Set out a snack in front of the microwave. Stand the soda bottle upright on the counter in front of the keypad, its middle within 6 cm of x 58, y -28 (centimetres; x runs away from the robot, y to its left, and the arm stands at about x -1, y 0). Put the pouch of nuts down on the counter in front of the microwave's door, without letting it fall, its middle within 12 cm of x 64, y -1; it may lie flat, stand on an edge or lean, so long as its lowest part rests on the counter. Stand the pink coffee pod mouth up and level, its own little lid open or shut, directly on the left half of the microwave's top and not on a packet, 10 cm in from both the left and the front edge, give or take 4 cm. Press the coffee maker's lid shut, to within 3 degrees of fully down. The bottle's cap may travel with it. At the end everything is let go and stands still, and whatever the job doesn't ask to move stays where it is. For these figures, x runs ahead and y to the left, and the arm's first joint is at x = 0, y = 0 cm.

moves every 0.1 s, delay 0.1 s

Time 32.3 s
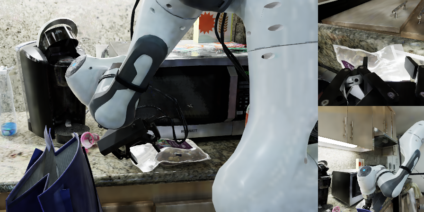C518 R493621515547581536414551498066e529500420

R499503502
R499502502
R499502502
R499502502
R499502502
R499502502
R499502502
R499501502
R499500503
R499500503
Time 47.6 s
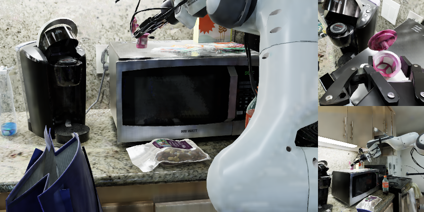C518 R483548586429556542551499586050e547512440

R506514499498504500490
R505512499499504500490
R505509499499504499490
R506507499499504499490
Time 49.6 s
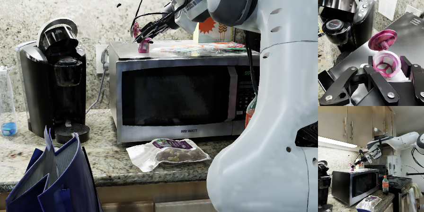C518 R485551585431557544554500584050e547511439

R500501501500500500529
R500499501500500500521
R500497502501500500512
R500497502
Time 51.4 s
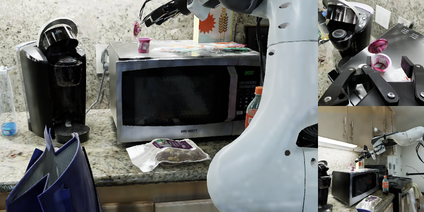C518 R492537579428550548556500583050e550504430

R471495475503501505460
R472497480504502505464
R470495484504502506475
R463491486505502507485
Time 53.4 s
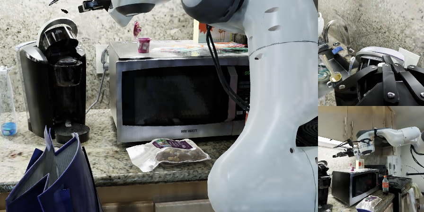C518 R437526577421523557558499582000e533512437

R468502527502502504500
R472502524501502504500
R475501523501502504500
R477501520501502503500
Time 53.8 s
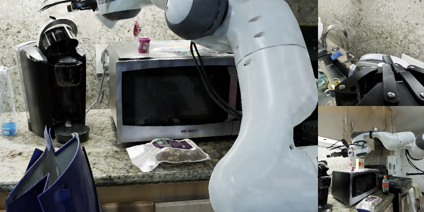C518 R428526582421520557558500581000e527520443

R480501517501501503500
R483502515
R485502513
R486502511501501502500
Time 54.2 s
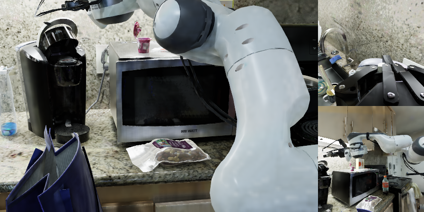C518 R423526586421518558559500581000e522527446

R485502509
R484503508
R487503507
R489504505
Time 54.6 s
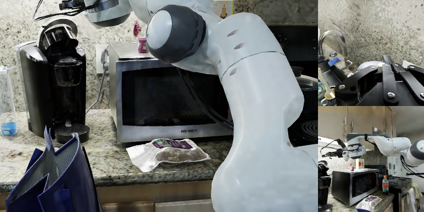C518 R421526588421516559560500580000e519531447

R491504503
R493504502
R493504501
R493505500
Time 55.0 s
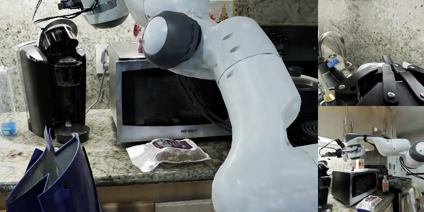C518 R420525589421515560561500580000e517533448

R493505500
R495504500
R498502500
hold
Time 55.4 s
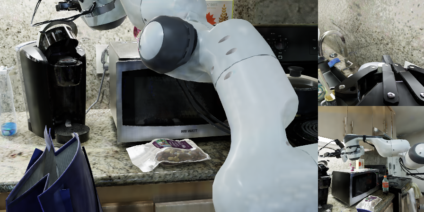C518 R418527588421516559560500580000e515535448

hold
hold
hold
hold
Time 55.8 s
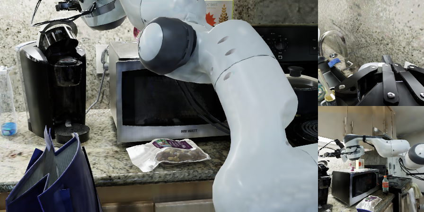C518 R418527589421516559560500580000e515536448

hold
R501510499499500499500
R501520499498500498500
R502529498497500496500
R503535497496500495500
R505535493496500494500
R507533489496500493500
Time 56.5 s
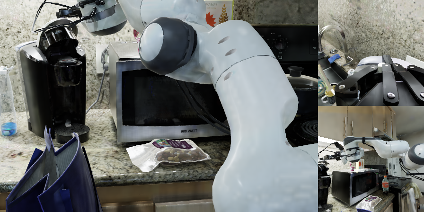C518 R418534589421520558560501580000e516535449

R511532484496500492500
R513534478495500491500
R516538474494500489500
R517542470493500488500
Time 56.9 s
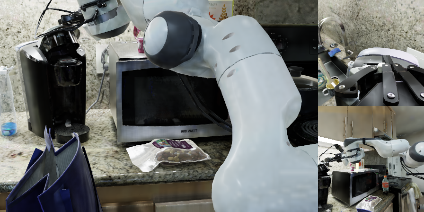C518 R420539587422525557559502580000e518532448

R518545469492501487500
R519547468491501487500
R518548469491501487500
R517546470491501488500
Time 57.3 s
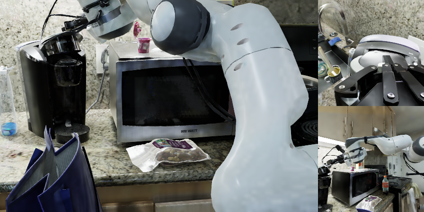C518 R424545582424534556559501581000e521524444

R513539475493500490500
R512534477494500491500
R511530479495500493500
R510527481496500494500
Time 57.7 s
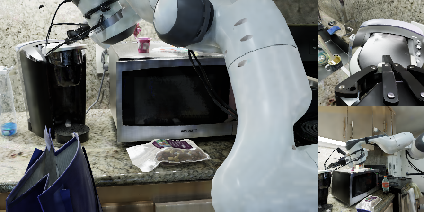C518 R427553578427542554560501580000e523520441

R508522483497500495500
R507520484498500496500
R506518485498500497500
R506519485499500497500
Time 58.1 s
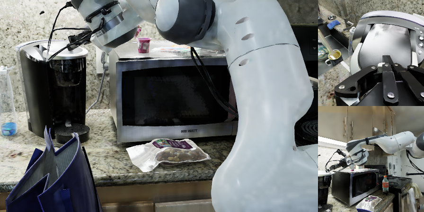C518 R428556577428545553560501580000e523518440

R507521485
R507522485
R506522486
R506522486
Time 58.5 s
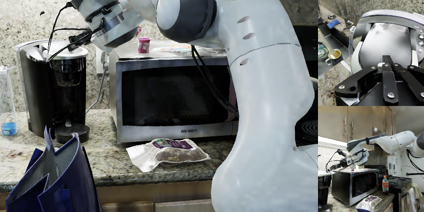C518 R429557576428545553560501580000e524518440

R505522487
R505521487
R505521488
R505521488
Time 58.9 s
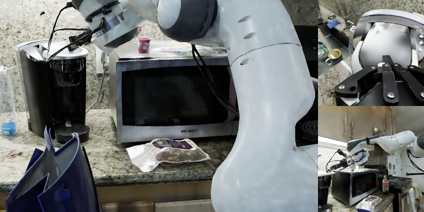C518 R429557576428545553560501580000e524517439

R505521488
R504521488
R507500489
R510479490498500497500
R520473482498500496540
R528469474497500496540
R532473468497499496540
R526486470497499496540
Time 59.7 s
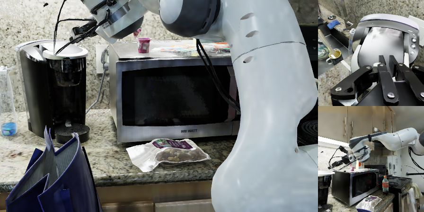C518 R433549575429547553560501580018e526513436

R526493470497500496540
R523498471497500496540
R522500472497500496538
R520499474498500497529
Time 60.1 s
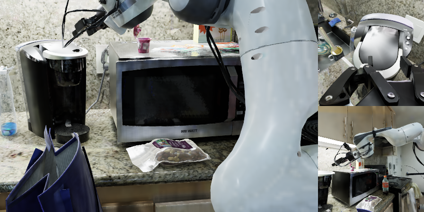C518 R440545570430549552560500580056e529507431

R518498476498500497519
R515499477498499498509
R513500479
R513500480
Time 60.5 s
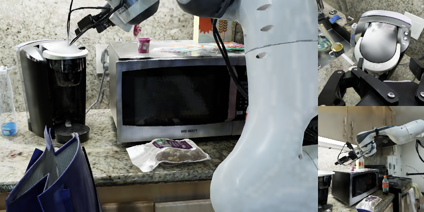C518 R444544567431551551560500580080e531504427

R512499481499500498500
R511499481
R508499483
R506501485
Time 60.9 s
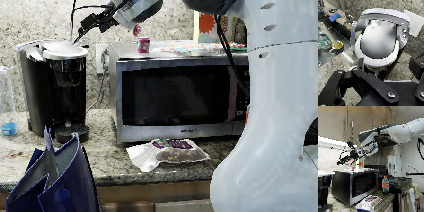C518 R446543565432552551560500580079e533502425

R505502487
R504502488
R504502489
R504501489
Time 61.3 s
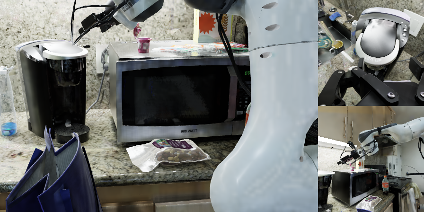C518 R447543564432553551560500580079e533501423

R503500490
R502499493
R500499495
R499500498
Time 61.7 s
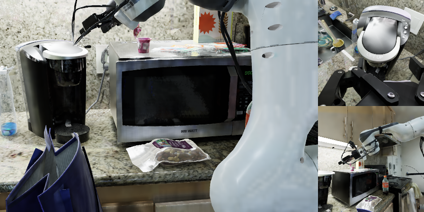C518 R448543562433553551560500580079e534500421

hold
R499501502
R499500503
R498500503
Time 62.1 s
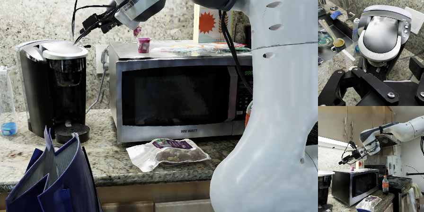C518 R448543561432553551560500580079e534500421

R498500502
R498500502
R498500503
R499500503
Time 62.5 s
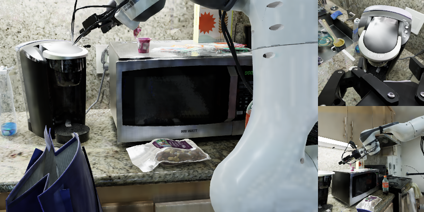C518 R448543561432553551560500580079e534500421

R499500503
R499500503
R499500503
R499499503
R499499503
R499498502
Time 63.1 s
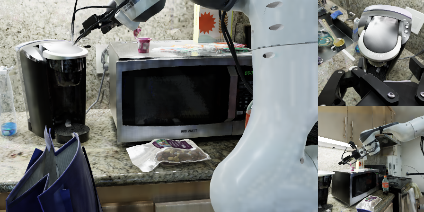C518 R448543561432553551560500580079e534500421

R499499502
hold
hold
hold
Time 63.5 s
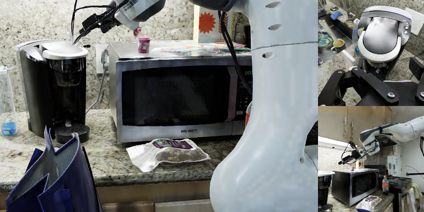C518 R448543561432553551560500580079e534500421

hold
hold
hold
hold
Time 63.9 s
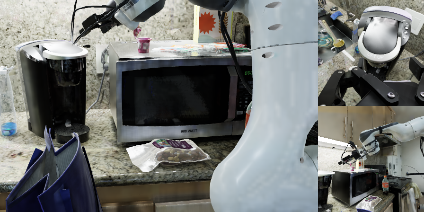C518 R448543562432553551560500580079e534500422

hold
hold
hold
hold
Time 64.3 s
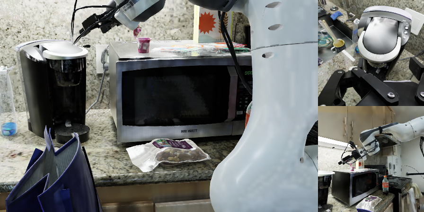C518 R448543562432553551560500580079e534500422

hold
hold
hold
hold
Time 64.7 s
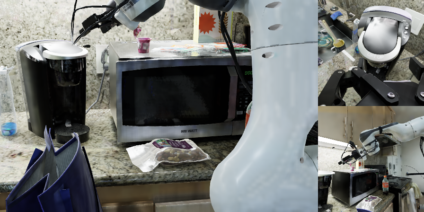C518 R448543562432553551560500580079e534500422

done
